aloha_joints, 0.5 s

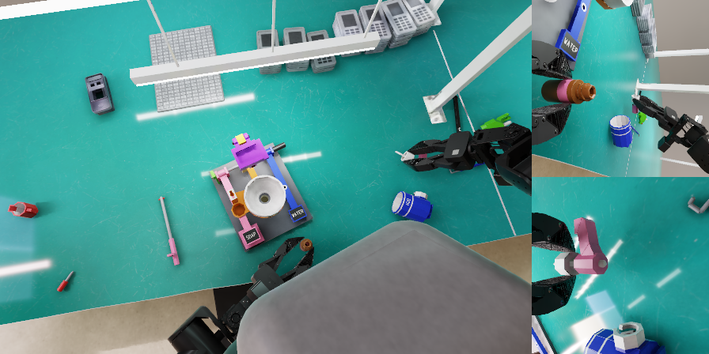R joints 18 -80 8 -98 137 -18 -39, 363 -405 53, 28 49 -83, -77 63 11, 29. L joints 24 38 -47 -109 3 -14 -2, 188 -60 56, 51 -83 -24, -85 -52 2, 30. Camera 168 51 861, 27 -6 -96, -21 -98 0
[0.423, 0.672, -0.814, -1.894, 0.057, -0.236, -0.029, 0.32, 0.322, -1.393, 0.140, -1.711, 2.392, -0.318, -0.683, 0.31]

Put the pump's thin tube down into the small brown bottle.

[0.029, 0.542, -1.084, -1.749, 0.238, -0.118, 0.074, 0.00, 0.322, -1.393, 0.140, -1.711, 2.392, -0.318, -0.683, 0.00]
